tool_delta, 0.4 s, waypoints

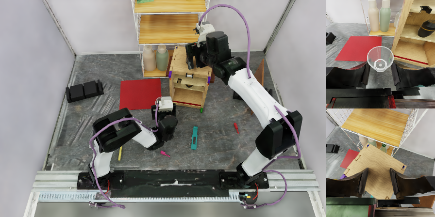R 117 666 629, -34 45 83, 92 0 38, 70. L -25 879 522, -11 9 99, 99 1 11, 58. Camera 955, -2 87 50, 100 3 0

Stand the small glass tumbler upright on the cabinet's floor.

R489499503501495500501 L497555470478498502460
